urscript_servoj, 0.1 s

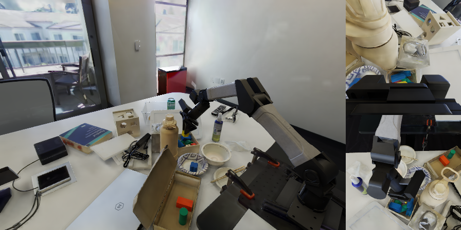R joints -13 155 129 -44 -38 -71, 569 -59 123, 39 54 -75, 87 -47 12, 30. Camera 45 524 637, 65 -60 -47, -67 -74 3
servoj([-0.2268, 2.7099, 2.2438, -0.7739, -0.6565, -1.2339])
rq_move(152)

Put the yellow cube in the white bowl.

servoj([-0.2670, 2.4842, 1.9764, -0.7118, -0.6720, -1.2486])
rq_move(170)
